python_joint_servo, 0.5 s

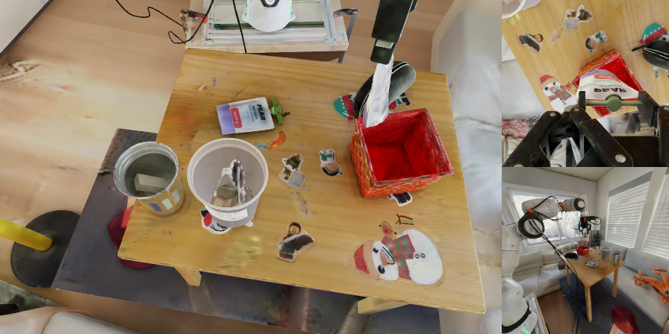R joints 21 24 -21 -55 11 86 -56, 677 101 281, 13 5 -99, -88 47 -9, 60. Camera 989 -67 557, -46 0 -89, 1 100 -1
arm.servo_j([0.369, 0.427, -0.361, -0.962, 0.196, 1.496, -0.985])
arm.gripper.move(0.060)

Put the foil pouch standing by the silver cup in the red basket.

arm.servo_j([0.362, 0.554, -0.297, -0.855, 0.164, 1.525, -1.369])
arm.gripper.move(0.019)
